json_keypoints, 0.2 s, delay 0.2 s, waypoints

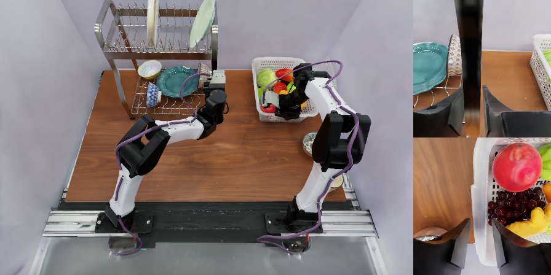R 414 -323 110, 18 20 -96, 98 -2 17, 34. L 499 -23 176, 100 0 -7, 1 -100 5, 22. Camera -115 13 857, 49 0 -87, 0 -100 0
{"right": {"points": [393.3, -346.5, 225.4, 387.8, -322.0, 105.0, 440.9, -323.2, 114.4]}, "left": {"points": [379.0, -23.1, 184.7, 498.7, -43.9, 176.8, 498.5, -1.8, 174.9]}}

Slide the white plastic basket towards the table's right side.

{"right": {"points": [396.4, -345.6, 211.5, 404.6, -321.8, 93.7, 424.3, -322.2, 96.7]}, "left": {"points": [379.3, -22.7, 184.6, 499.1, -54.0, 176.4, 498.7, 9.1, 173.8]}}
